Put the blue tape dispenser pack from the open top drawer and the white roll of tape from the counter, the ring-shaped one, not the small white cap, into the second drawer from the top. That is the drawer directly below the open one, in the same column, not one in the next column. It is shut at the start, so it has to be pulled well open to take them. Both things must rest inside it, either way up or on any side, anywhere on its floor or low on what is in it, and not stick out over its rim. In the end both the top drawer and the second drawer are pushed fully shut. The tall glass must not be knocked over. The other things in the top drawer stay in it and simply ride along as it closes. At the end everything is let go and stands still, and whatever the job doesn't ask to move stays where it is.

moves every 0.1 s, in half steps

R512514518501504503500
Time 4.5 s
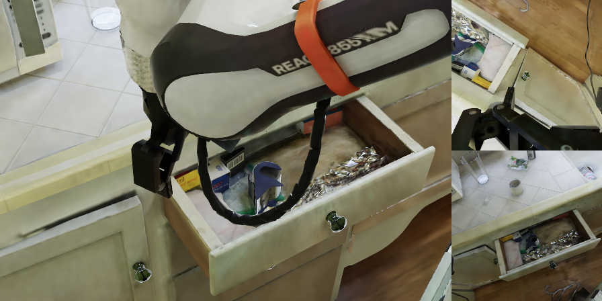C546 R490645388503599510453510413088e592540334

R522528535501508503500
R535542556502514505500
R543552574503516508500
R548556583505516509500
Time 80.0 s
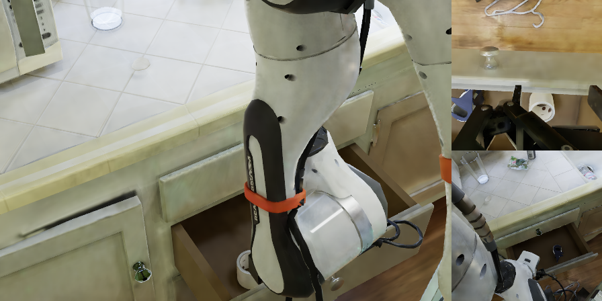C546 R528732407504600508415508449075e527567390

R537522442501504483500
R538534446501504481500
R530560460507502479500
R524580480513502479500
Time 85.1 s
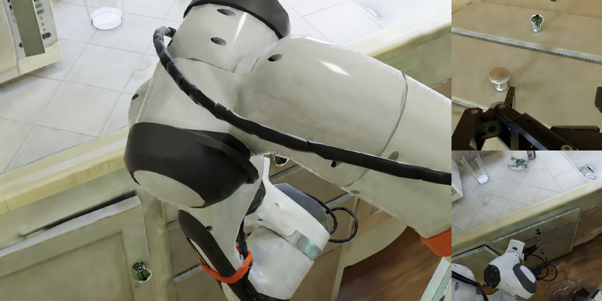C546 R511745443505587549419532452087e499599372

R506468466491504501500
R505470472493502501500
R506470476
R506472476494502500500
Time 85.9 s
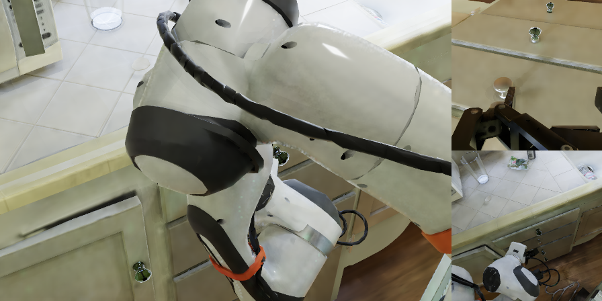C546 R514742438506589545418530451087e500595371

R495478487
R494478489
R493480491
R493480491
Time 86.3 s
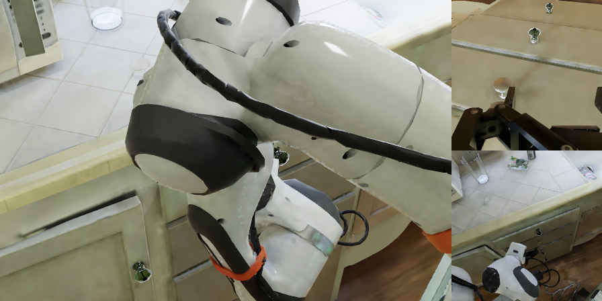C546 R514742438506589545418530451087e500594371

R494482493
R498486495
R502492496
R503500499
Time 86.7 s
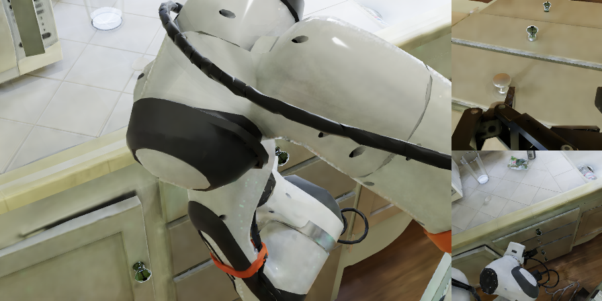C546 R513739437505589545418529451087e501591370

R504504500
R502506501
R501504503
R498504504
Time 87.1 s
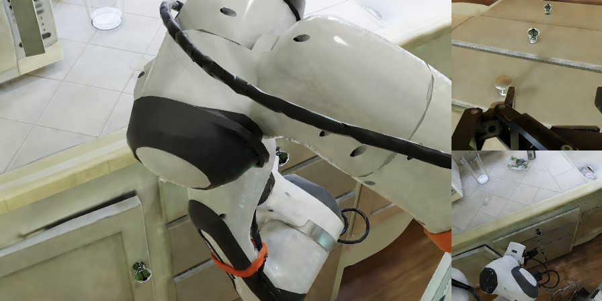C546 R514739436506589544418529451087e501591370

R498504504
R497504503
R497504503
R497504503
R497502503
R498502504
R499502502
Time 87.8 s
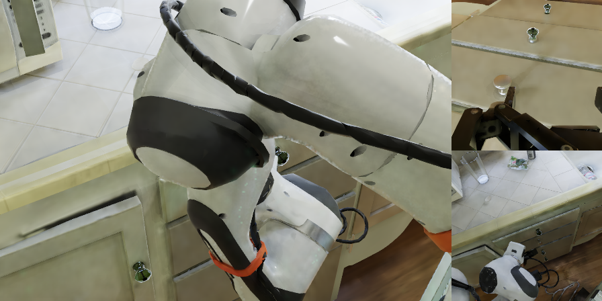C546 R514739437506589544418529451087e501591370

hold
hold
hold
hold
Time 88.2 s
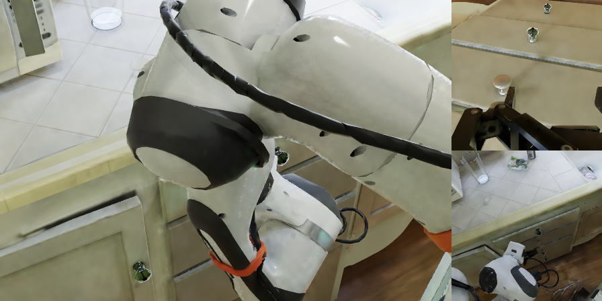C546 R513739437506589544418529451087e501591370

hold
hold
hold
hold
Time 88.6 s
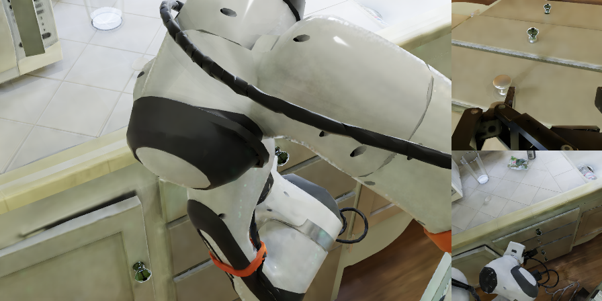C546 R514739437506589544418529451087e501591370

hold
hold
hold
hold
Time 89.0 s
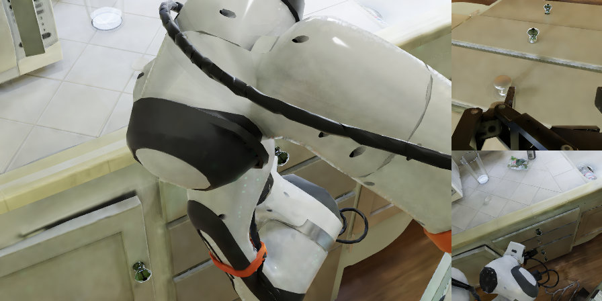C546 R514740437506589544418530451087e501591370

done
